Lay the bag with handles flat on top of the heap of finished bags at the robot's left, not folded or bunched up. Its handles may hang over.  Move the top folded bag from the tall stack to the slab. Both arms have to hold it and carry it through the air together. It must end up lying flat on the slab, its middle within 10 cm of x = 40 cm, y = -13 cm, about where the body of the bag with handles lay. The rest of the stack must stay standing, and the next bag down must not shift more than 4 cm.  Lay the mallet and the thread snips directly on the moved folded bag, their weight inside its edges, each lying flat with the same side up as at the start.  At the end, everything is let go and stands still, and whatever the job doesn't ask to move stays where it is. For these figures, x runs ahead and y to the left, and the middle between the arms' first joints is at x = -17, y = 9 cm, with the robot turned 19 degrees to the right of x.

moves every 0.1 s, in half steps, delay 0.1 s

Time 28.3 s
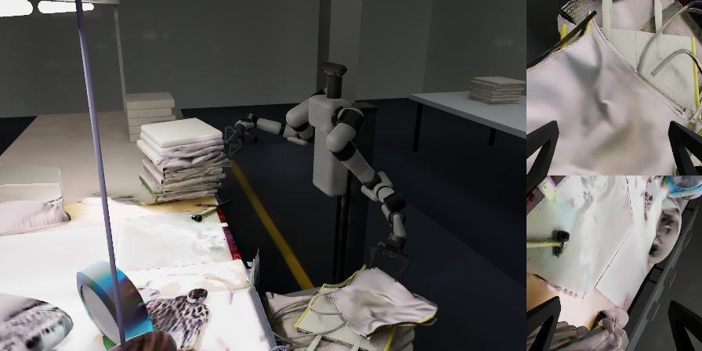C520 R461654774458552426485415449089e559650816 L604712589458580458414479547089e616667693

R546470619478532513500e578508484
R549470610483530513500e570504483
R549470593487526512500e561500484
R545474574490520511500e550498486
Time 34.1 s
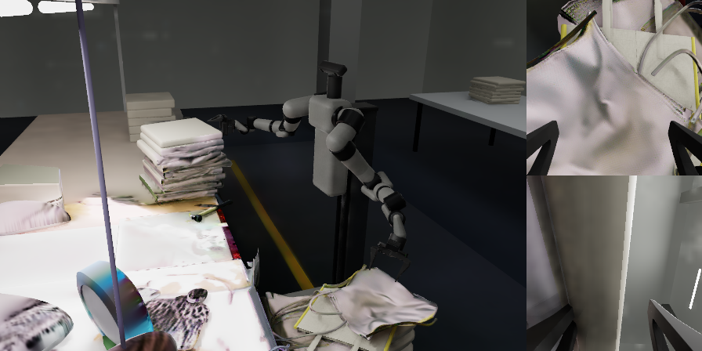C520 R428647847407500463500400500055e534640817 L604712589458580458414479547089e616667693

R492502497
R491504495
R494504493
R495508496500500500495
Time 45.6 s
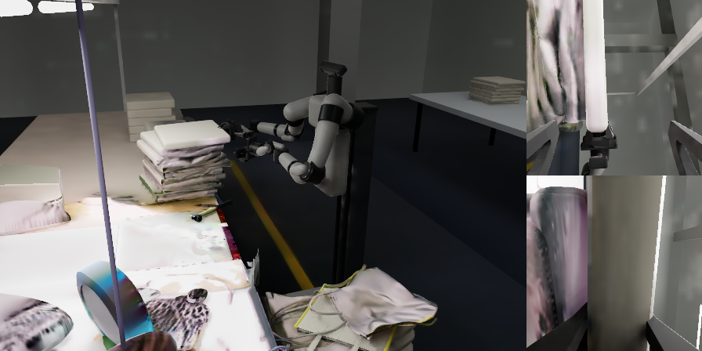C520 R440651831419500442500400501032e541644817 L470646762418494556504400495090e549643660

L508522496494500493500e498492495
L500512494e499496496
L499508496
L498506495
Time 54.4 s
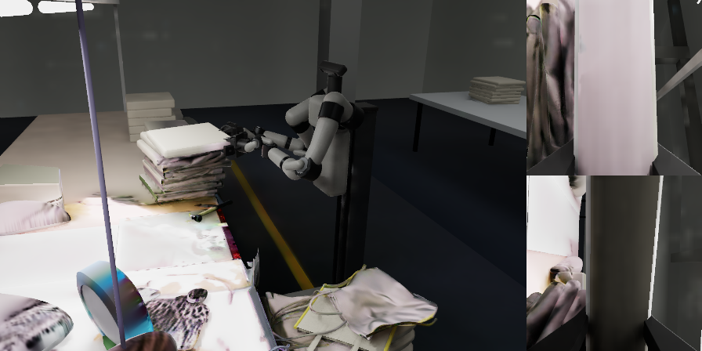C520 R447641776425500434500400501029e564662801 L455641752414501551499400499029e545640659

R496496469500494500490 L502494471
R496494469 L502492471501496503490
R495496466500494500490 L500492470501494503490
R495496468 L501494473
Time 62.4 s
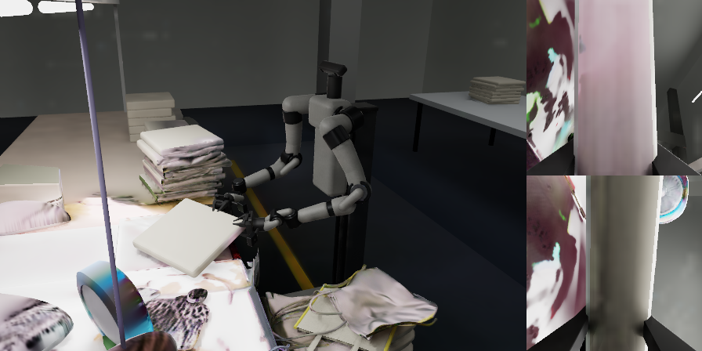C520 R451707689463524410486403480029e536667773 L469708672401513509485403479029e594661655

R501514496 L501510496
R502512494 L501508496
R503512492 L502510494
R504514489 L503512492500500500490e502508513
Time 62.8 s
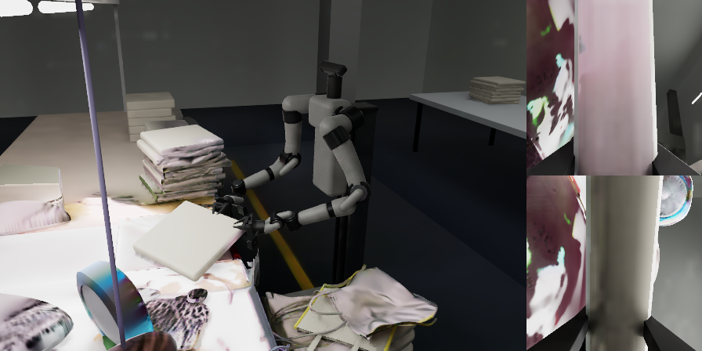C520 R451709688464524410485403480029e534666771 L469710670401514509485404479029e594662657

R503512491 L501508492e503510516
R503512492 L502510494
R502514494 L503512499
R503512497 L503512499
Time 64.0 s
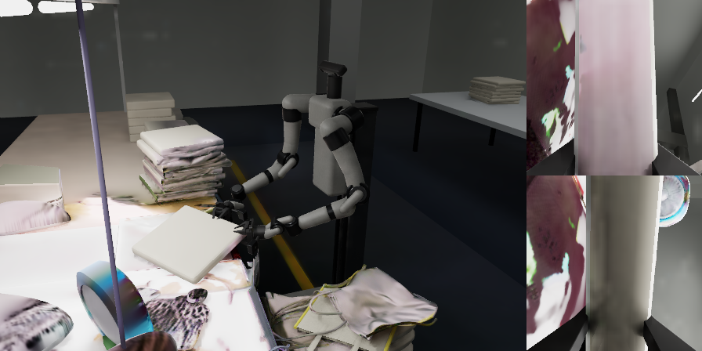C520 R451713686463520409488402483029e531665766 L469714668401511508487402482029e593665661

R503516503 L503514503
R504514501 L505512504
R504512501 L503508503
R504510501 L503508503
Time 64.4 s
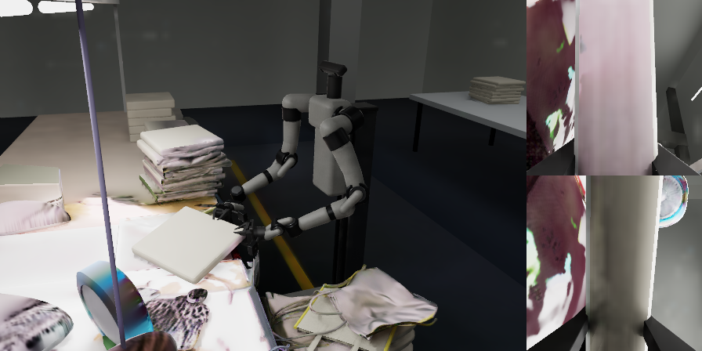C520 R451714686463519409489402484029e530664766 L469715668401510508489402483029e593665661

R504510501 L503508503
R504510501 L503508503
R504510501 L503508503
R504510501 L502506501
R504508501 L504506501
R504508501 L504506501
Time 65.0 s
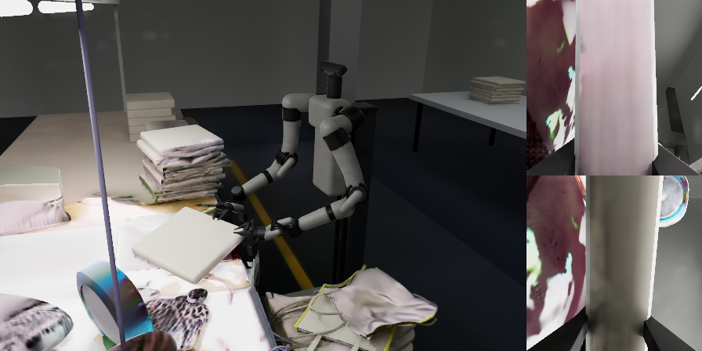C520 R451714686463519409488402484029e530665766 L469715668401510508489402483029e593665661

R504506501 L502506501
R504508501503500497522 L502506501498502495522
R504510501508500496522 L504508501495502492522
R504514501517498495538 L504512501489504479538
R496498499518498498524 L501508503482506472523
R489490500519498501532 L496498501478506473532
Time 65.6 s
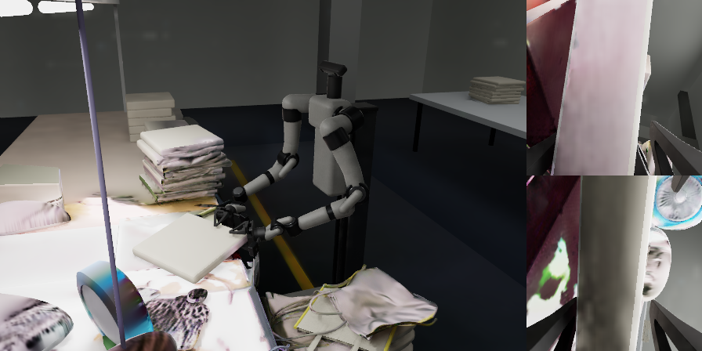C520 R454720686465530411483405475063e532665766 L470719669403521508478404485064e592664660

R489492500519498501522 L494498498476508472521
R496498501520498497512 L496500499478508473511
R496500501520498497500 L495498496478506473500
R497490509510498502500 L508492496484504486500
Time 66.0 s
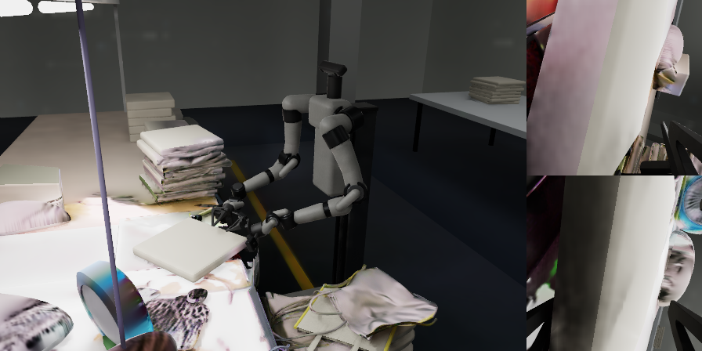C520 R453722686467545417481411459089e534666768 L470721669410542509457410498089e590662657

R501484520 L518488496492502497500e508476467
R505486527 L528494493e516474463
R505490527 L532498493
R500486528 L523484489494502504500
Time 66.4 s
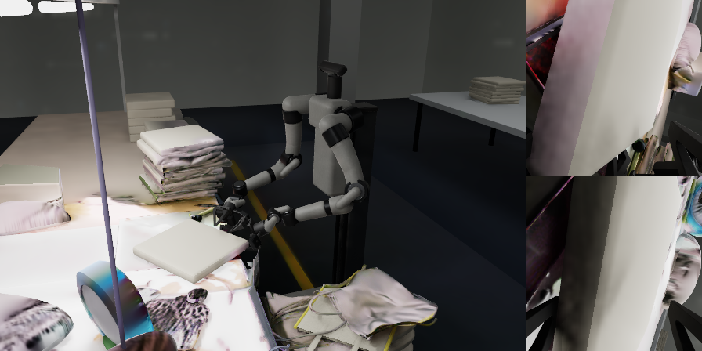C520 R455722689468548418481412456089e536667770 L475721670413548509452412501090e591659652

R499484527 L527490491
R500486528 L530496488
R500486523 L526498488e513478475
R499484521 L526498486e512474473
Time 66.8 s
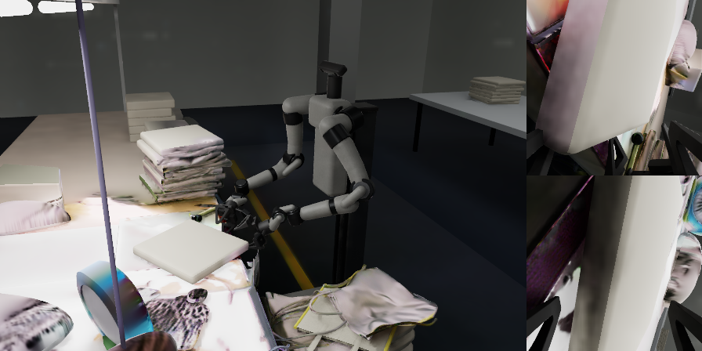C520 R457722693468548418481412456089e538668774 L479720669412546509454411502090e595657650

R499480521 L528494489
R498480523 L525486490
R500482523 L529488496
R501482522 L534494493
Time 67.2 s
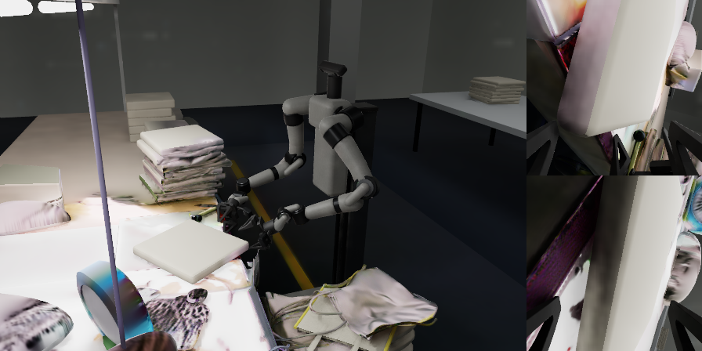C520 R458721698468548418481412456089e541668777 L484719668412546509454411502090e598653645

R500480523 L532492495
R499480521 L527492495
R504444531 L541456494
R508406541 L556418493e536420443
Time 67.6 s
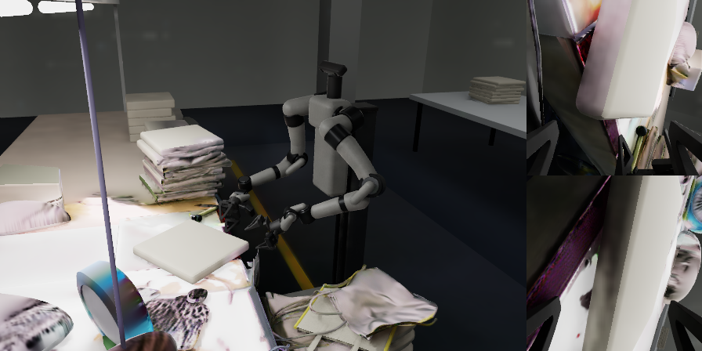C520 R460720702468548418480412456089e544668780 L491717667412546508454411502090e603648642

R508386537 L558398493e528394429
R509394527 L556404493
R509434512 L536446500
R501472504 L515484499
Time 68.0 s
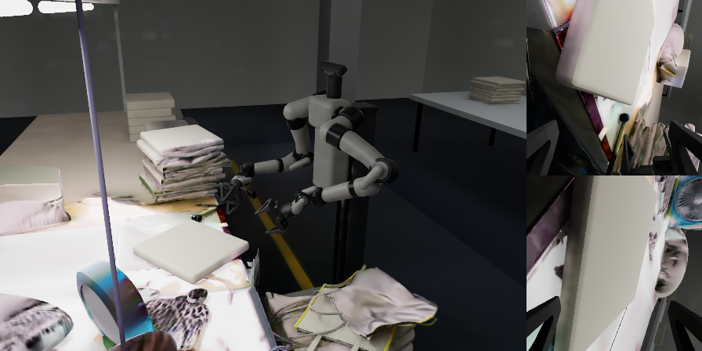C520 R461701708467547418481412457089e551668787 L500699666412546508454411502090e608632632

R499492502 L507502498
R497490501
R497490501
R497488501
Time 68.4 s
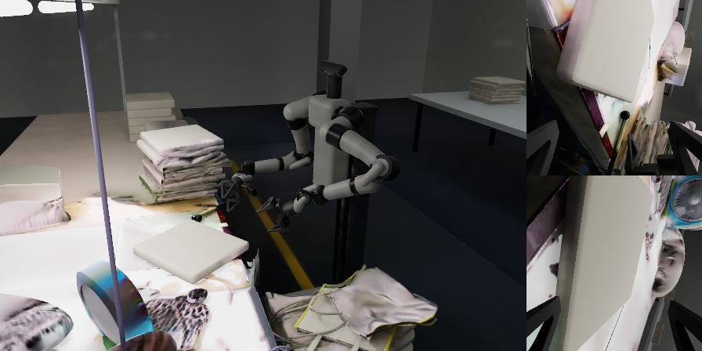C520 R462700709467547418481412457089e552668788 L502699666412547508453412502090e608629630

R498488499
R497494501 L498496499
R496494501
R497496501
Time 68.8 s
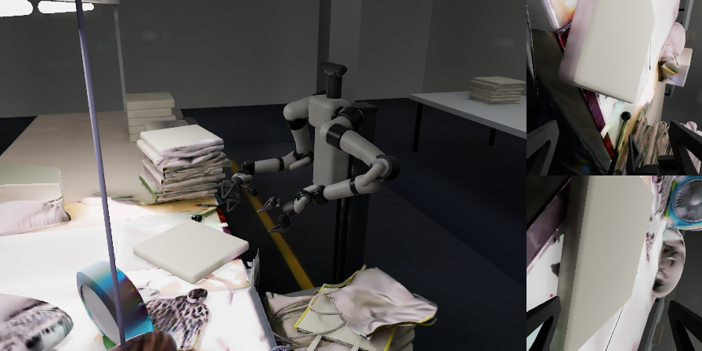C520 R462700709467547418481412456089e552668788 L502699666412547508453412503090e608629630

hold
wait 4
R496498501498502499500e501500498
R483498506501510498500e499502496
R462498516501518496500e498502495
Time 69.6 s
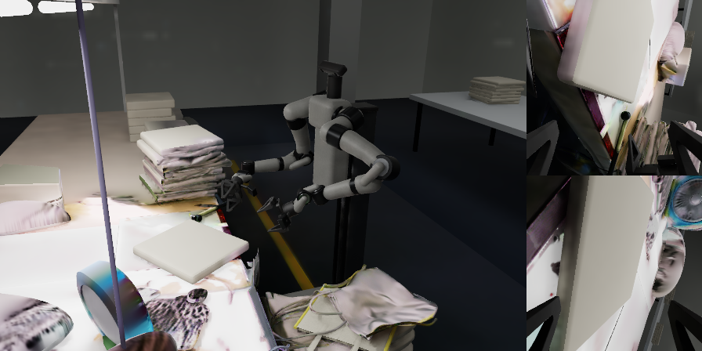C520 R461700709467547418481412457089e552668788 L502699666412546508454411503090e608629630

R443500528504528495500e495502492
R430502540503536491500e493502489
R422502550503540486500e492502486
R418504562502546484500e488502485
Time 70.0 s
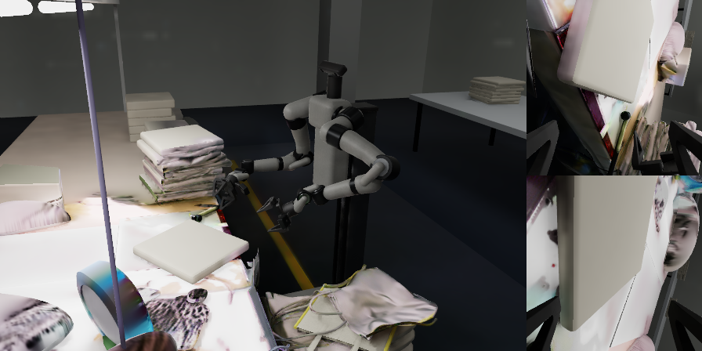C520 R450699716454551427469414460089e551668787 L502699666412546508454411503090e608629630

R419506570501550479500e489504483
R428516580501552475500e490504481
R434520587498554470500e488502481
R448524590493556466500e488502481
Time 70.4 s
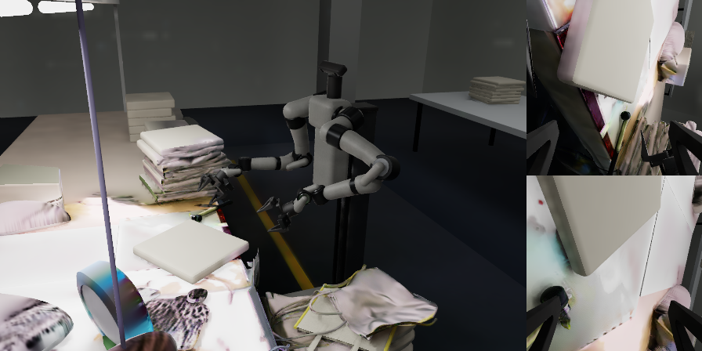C520 R434700731439559447445420474089e549669784 L502699666412546508454411503090e608629630

R463528589488556462500e488502481
R478534584485554458500e488502481
R492536574482550457500e486502480
R507536562480548456500e489502479
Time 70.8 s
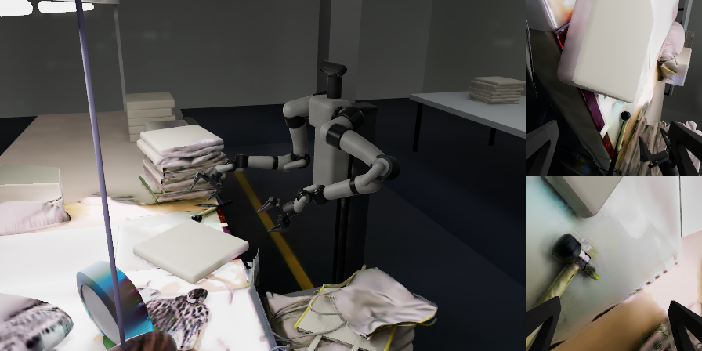C520 R427705749440573467422438505089e547669781 L502699666412546508454411503090e608629630

R518536549477544458500e489502479
R526536535473540458500e490500481
R531534526472538460500e489500483
R533528514473534463500e491500484
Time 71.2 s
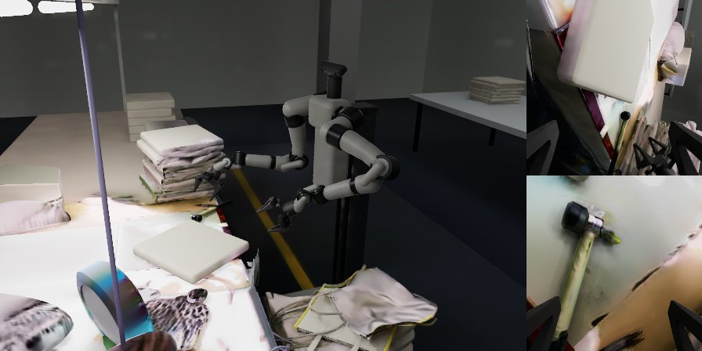C520 R430710759451582471415462535089e545669778 L502699666412546508454411503090e608629630

R531522503474528467500e491500484
R529518498474522471500e492500486
R525516494479518477500e493500489
R520514492483514483500e497500490
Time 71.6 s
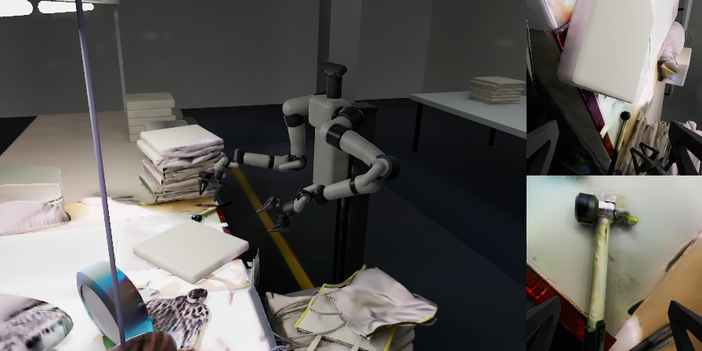C520 R435714762464586466419488557089e543669775 L502699666412546508454411503090e608629630

R514510492490508488500e496500492
R508506495494504493500e497500497
R504504495
R503504497
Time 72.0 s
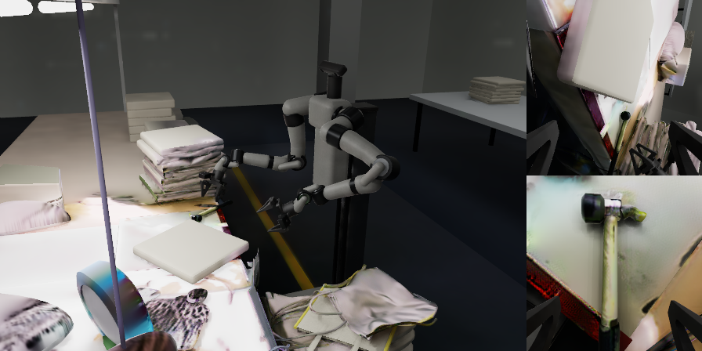C520 R438715761467586461422498562089e543669774 L502699666412546508454411503090e608629630

R505504498
R505506498
R503504499
R501502498
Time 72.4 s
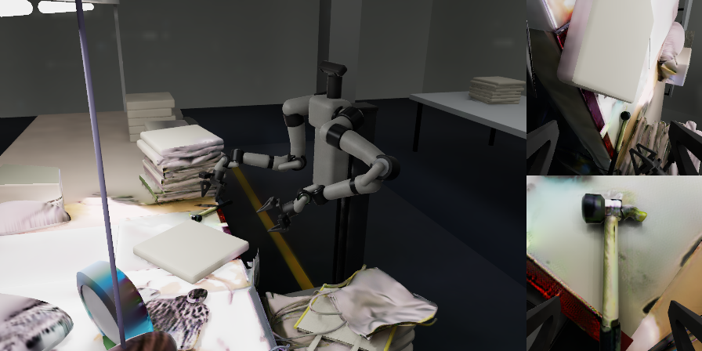C520 R438715761468586461422499563089e543669774 L502699666412546508454411503090e608629630

R503504499
hold
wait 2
R499512497501500498471
R498524495501502498471
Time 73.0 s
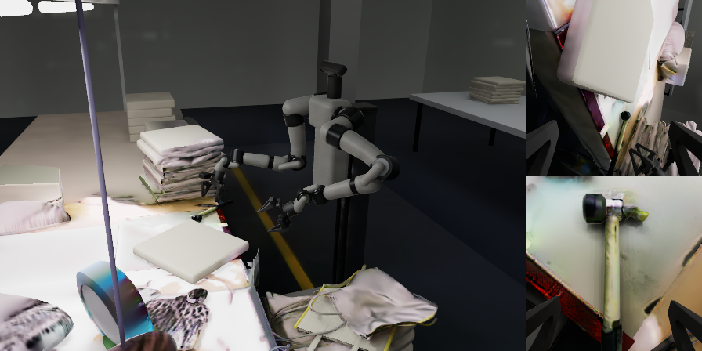C520 R438716761468586461422500563083e543669774 L502699666412546508454411503090e608629630

R495528492500502500483
R493526491
R491524490
R492514493
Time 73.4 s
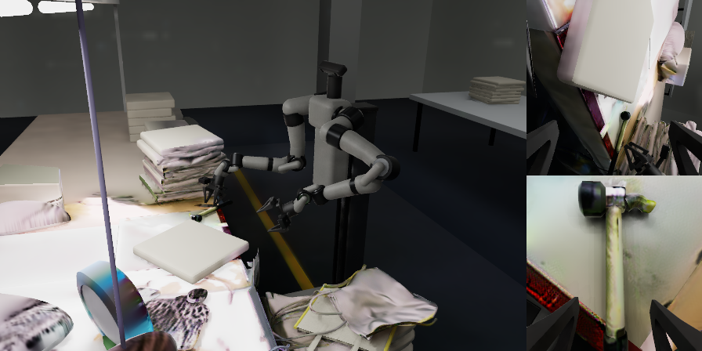C520 R438722760469587461423502564059e542669772 L502699666412546508454411503090e608629630

R492514493501502503491
R490518492501502504491
R491526488501500503495
R493526491
